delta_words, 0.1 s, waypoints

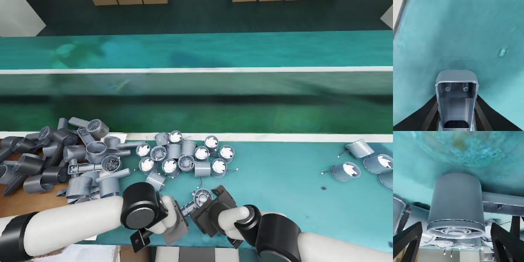R 11 517 46, -36 84 41, -75 0 -66, 73. L -82 559 0, 6 100 5, -52 -1 86, 32. Camera 581, -3 87 50, 100 3 0

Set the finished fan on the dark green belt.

R left 2 down 4 away 4 tipaway 1 open 1 L right 0 tipaway 0 close 12
